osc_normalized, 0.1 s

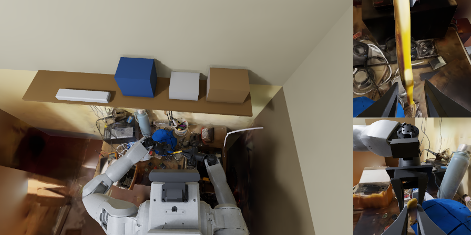R 395 -29 266, 24 97 2, 97 -24 -6, 11. L 406 43 204, -19 -77 -62, -97 25 -1, 31. Camera 56 -22 1477, 45 2 -89, 1 -100 -2

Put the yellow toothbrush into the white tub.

[0.079, -0.016, 0.101, -0.118, 0.041, -0.028, 1.00, -0.023, 0.110, 0.002, 0.079, -0.024, -0.014, 0.29]
